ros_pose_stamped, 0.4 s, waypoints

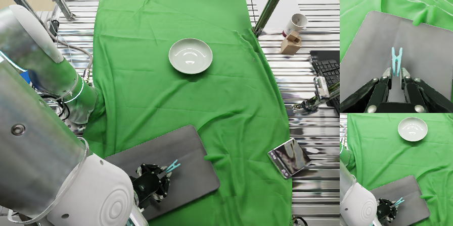R 345 -264 61, 49 41 -77, 64 -76 0, 12. Camera 363 -315 726, -1 37 -93, 100 1 -1
pose: {position: {x: 0.3446, y: -0.2644, z: 0.0605}, orientation: {x: -0.883, y: -0.323, z: -0.319, w: 0.116}}
gripper: {position: 0.0120}

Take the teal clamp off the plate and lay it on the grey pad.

pose: {position: {x: 0.3462, y: -0.2620, z: 0.0430}, orientation: {x: -0.883, y: -0.322, z: -0.321, w: 0.118}}
gripper: {position: 0.0000}
